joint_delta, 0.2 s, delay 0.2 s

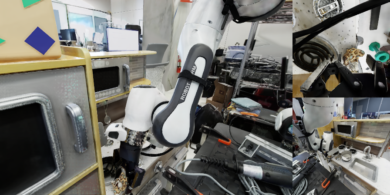R joints -21 61 24 -117 -49 172 -44, 505 167 85, 2 26 -97, -100 10 1, 60. Camera 228 382 539, 61 -70 -36, -75 -66 3

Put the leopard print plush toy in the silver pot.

R503504495499499520501499
